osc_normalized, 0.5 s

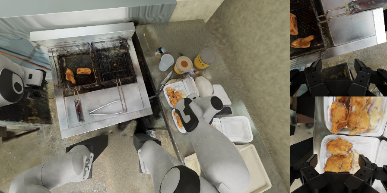R 270 -482 136, 0 0 -100, 37 -93 0, 85. L 394 363 262, -1 1 -100, -100 4 1, 66. Camera 186 -65 965, 22 -16 -96, -5 -99 15

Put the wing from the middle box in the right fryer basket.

[0.000, 0.000, 0.000, 0.000, 0.000, 0.000, -1.00, -0.602, 0.281, 0.224, 0.000, 0.000, 0.000, -0.56]
